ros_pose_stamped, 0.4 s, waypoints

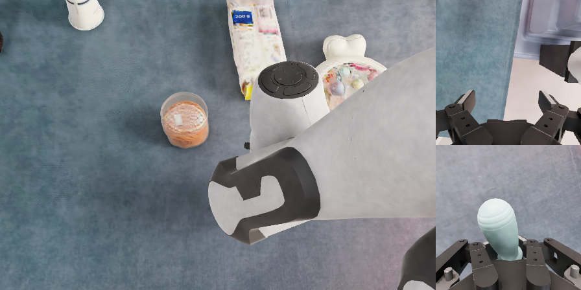R 402 -145 32, -15 -3 -99, -88 45 12, 0. L 325 256 315, -3 1 -100, -100 -1 3, 85. Camera 129 -6 879, 43 -6 -90, -15 -99 0
right_pose: {position: {x: 0.4024, y: -0.1450, z: 0.0318}, orientation: {x: 0.523, y: -0.849, z: -0.025, w: 0.072}}
right_gripper: {position: 0.0003}
left_pose: {position: {x: 0.3251, y: 0.2557, z: 0.3154}, orientation: {x: 0.712, y: -0.702, z: -0.015, w: 0.008}}
left_gripper: {position: 0.0850}

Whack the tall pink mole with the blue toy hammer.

right_pose: {position: {x: 0.4025, y: -0.1405, z: 0.0234}, orientation: {x: 0.521, y: -0.850, z: -0.038, w: 0.067}}
right_gripper: {position: 0.0000}
